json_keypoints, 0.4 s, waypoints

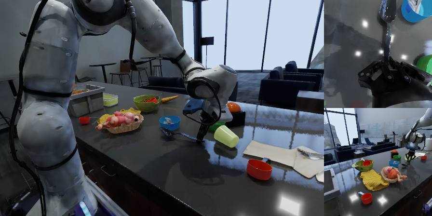R 501 -191 20, 1 34 -94, 97 22 9, 19. Camera -110 -521 436, 70 62 -34, 64 -76 -7
{"arm": {"points": [500.0, -231.4, 133.2, 482.3, -195.2, 18.5, 519.9, -186.7, 21.9]}}

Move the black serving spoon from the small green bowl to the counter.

{"arm": {"points": [503.8, -233.5, 131.6, 496.1, -195.2, 17.7, 515.5, -190.7, 19.6]}}
